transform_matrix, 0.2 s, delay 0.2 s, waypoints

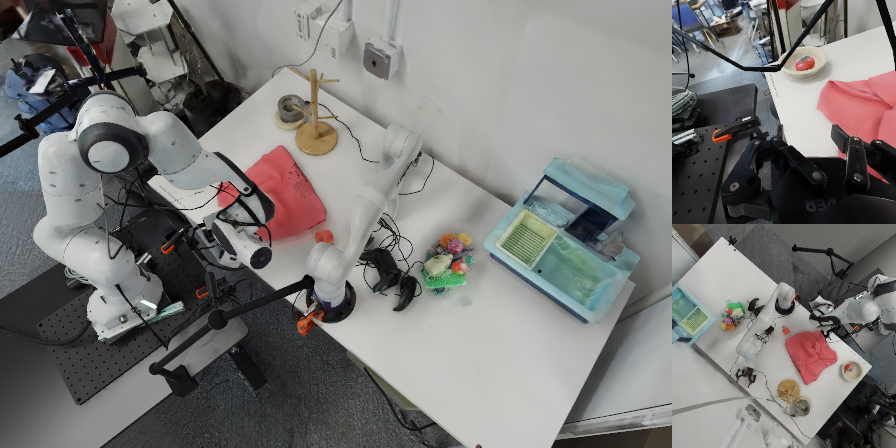R 320 41 90, -3 83 -56, 98 -9 -18, 70. Camera 194 -710 1355, 29 35 -89, 77 -64 0
matrix: 0.203 0.979 -0.029 0.320 0.558 -0.092 0.825 0.041 0.805 -0.184 -0.564 0.090; gripper: 0.070

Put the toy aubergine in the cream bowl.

matrix: 0.275 0.960 0.055 0.311 0.526 -0.199 0.827 -0.022 0.805 -0.199 -0.560 0.083; gripper: 0.064
